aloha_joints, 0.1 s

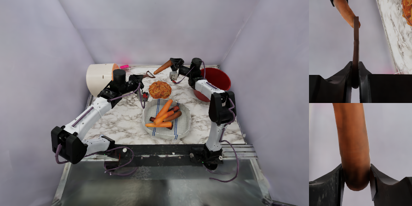R joints 15 118 87 26 -49 -90, 551 -50 260, 44 90 -5, 10 1 100, 38. L joints -21 71 58 -9 23 99, 378 125 288, 65 -67 -35, -24 25 -94, 10. Camera -110 16 853, 49 3 -87, 7 -100 0
[-0.371, 1.243, 1.019, -0.152, 0.410, 1.720, 0.11, 0.264, 2.058, 1.522, 0.451, -0.847, -1.566, 0.42]

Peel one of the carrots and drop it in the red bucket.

[-0.327, 1.156, 0.662, 0.310, 0.476, 1.642, 0.00, 0.262, 2.070, 1.503, 0.510, -0.854, -1.481, 0.00]
